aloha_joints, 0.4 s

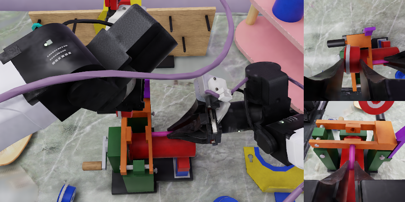R joints 20 85 41 15 -71 -29, 253 -47 165, -6 99 -16, 100 6 3, 9. L joints -52 98 105 -69 -29 -40, 284 46 259, 64 -3 -77, -8 -100 -2, 28. Camera 5 -10 706, 51 1 -86, 1 -100 -1
[-0.909, 1.706, 1.832, -1.198, -0.503, -0.690, 0.32, 0.349, 1.482, 0.713, 0.257, -1.236, -0.513, 0.11]

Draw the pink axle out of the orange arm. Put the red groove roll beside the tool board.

[-0.638, 1.619, 1.693, -0.975, -0.159, -0.178, 0.18, 0.349, 1.482, 0.712, 0.257, -1.236, -0.513, 0.00]
